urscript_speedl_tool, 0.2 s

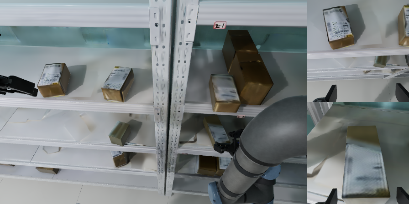R 328 821 455, -10 71 70, 99 1 14, 87. L -368 343 350, 6 87 49, 99 0 -12, 88. Camera 530, -2 75 66, 100 3 0

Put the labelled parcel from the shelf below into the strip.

speedl(in_tool([0.001, -0.002, 0.034, 0.00, 0.00, 0.00]), a=5) # right
rq_move(0) # right
speedl(in_tool([0.000, 0.000, 0.000, 0.00, 0.00, 0.00]), a=5) # left
rq_move(0) # left
